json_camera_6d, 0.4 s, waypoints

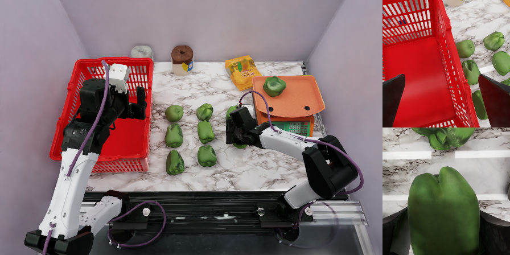R 200 44 1017, -3 -9 100, 100 -3 3, 70. L -200 -88 761, 19 -55 81, 98 19 -11, 104. Camera 959, 0 -49 -87
{"right": {"position": [0.200, 0.044, 1.017], "rotation": [-0.023, -0.995, -0.095, 0.999, -0.026, 0.027], "gripper": 0.070}, "left": {"position": [-0.200, -0.088, 0.761], "rotation": [0.092, -0.811, -0.578, 0.977, 0.187, -0.107], "gripper": 0.104}}

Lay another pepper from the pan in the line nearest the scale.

{"right": {"position": [0.201, 0.047, 1.022], "rotation": [-0.015, -0.994, -0.107, 1.000, -0.017, 0.017], "gripper": 0.029}, "left": {"position": [-0.200, -0.088, 0.761], "rotation": [0.092, -0.812, -0.576, 0.977, 0.186, -0.107], "gripper": 0.104}}
